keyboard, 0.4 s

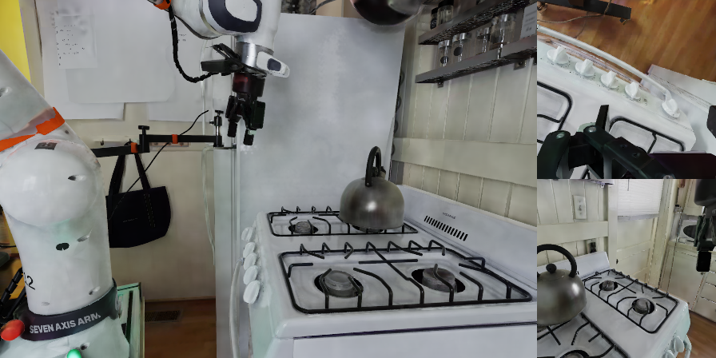R -74 21 671, -18 98 10, -53 -19 82, 89. Camera 293, 0 17 99, 100 -2 0

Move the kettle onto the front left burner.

> d70 r17 w23 q4 l6
